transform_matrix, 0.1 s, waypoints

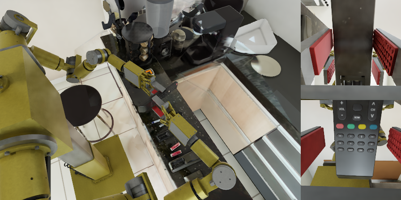R 443 -132 197, -25 97 -1, 0 -1 -100, 68. L 491 -96 195, 42 -91 -1, 2 -1 100, 48. Camera 269 -454 811, 23 48 -85, 90 -43 0
right matrix: 0.968 -0.003 -0.251 0.443 0.251 -0.007 0.968 -0.132 -0.005 -1.000 -0.006 0.197; gripper: 0.068
left matrix: 0.909 0.018 0.417 0.491 0.417 -0.007 -0.909 -0.096 -0.014 1.000 -0.014 0.195; gripper: 0.048

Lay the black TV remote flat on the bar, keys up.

right matrix: 0.967 0.000 -0.256 0.442 0.256 -0.019 0.967 -0.125 -0.005 -1.000 -0.019 0.197; gripper: 0.028
left matrix: 0.911 0.013 0.411 0.491 0.411 -0.008 -0.911 -0.095 -0.009 1.000 -0.012 0.196; gripper: 0.003
